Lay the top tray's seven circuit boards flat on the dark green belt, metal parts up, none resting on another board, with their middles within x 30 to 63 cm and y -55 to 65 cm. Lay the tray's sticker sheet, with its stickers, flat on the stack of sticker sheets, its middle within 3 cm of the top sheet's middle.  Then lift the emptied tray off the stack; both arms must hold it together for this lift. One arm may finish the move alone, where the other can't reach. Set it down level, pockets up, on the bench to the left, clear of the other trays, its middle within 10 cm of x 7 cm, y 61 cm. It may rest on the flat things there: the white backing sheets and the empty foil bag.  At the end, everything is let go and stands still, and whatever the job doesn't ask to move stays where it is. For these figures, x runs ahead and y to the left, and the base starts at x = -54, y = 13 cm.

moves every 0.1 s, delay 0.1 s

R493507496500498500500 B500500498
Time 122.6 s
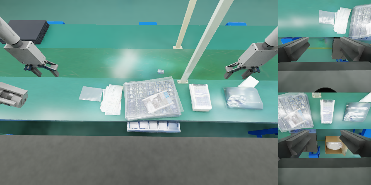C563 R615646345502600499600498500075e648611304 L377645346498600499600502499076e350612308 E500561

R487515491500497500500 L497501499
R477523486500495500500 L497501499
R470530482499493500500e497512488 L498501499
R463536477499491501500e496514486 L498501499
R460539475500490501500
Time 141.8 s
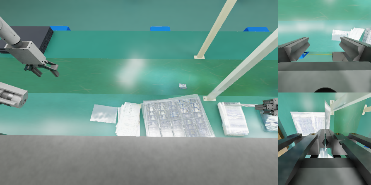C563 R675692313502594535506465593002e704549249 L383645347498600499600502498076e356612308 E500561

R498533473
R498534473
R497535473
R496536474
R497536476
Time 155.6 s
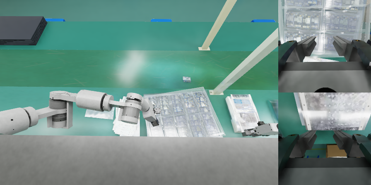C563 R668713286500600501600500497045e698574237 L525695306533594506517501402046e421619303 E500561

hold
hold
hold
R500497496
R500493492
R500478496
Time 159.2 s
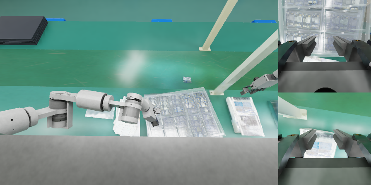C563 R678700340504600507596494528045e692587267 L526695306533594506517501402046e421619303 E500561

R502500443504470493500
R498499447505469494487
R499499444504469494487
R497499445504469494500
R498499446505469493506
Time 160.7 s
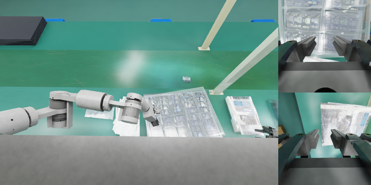C563 R674703284502594534504466594031e702555232 L525695306533594506517501402046e421619303 E500561

hold
hold
R498505502500499501500
R497510505
R497511505
R498511503
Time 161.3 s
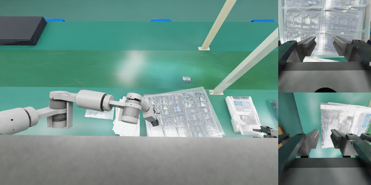C563 R673707286501594534503466594031e702557233 L525695306533594506517501402046e421619303 E500561

R499510502
R500508504
R500504507
R500501509
R500501503500499500469
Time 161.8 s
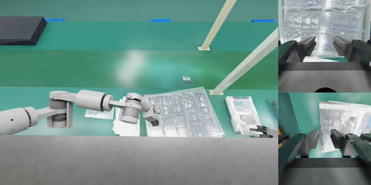C563 R672710288501594534504466594031e701561233 L525695306533594506517501402046e421619303 E500561

R500501497500499500469
R500501495500500500482
R500502495500500500484
R500501496500500500485
R500500497500500500485
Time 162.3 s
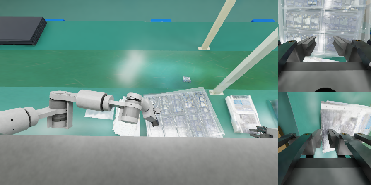C563 R672710288500594535502465593016e702559234 L525695306533594506517501402046e421619302 E500561

R500492498
R500483500
R501479501500500500488
R501478503500500500493
R502488501
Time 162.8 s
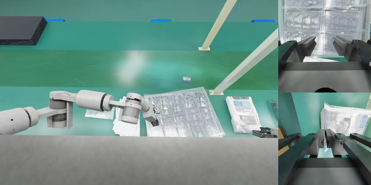C563 R672701287500594535503465594004e702554234 L525695306533594506517501402046e421619303 E500561

R502498499
R500500500
hold
hold
R501492503
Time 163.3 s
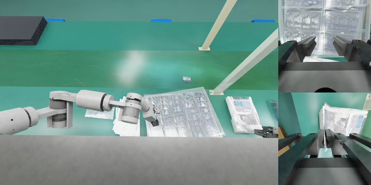C563 R672701287500594535503465594004e703549237 L525695306533594506517501402046e421619303 E500561

R500483506498500500497
R501472510
R502465513497500500497
R502464515497499500497
R501464516497499499497
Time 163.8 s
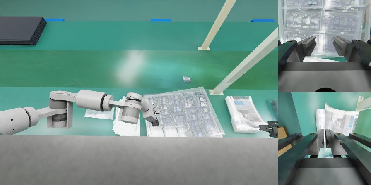C563 R673684293500595530505470595003e701531256 L526695306533594506517501402046e421619303 E500561

R501466519497499499498
R501467521497498500498
R502469524498496499498
R502471525498497498498
R501473530
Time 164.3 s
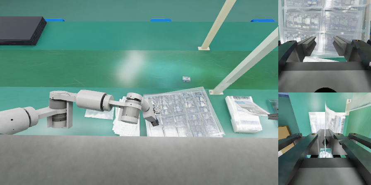C563 R674668304501596526504474596001e691511284 L525695306533594506517501402046e421619302 E500561

R501475529
R501478529
R501480530
R502483528
R503485525
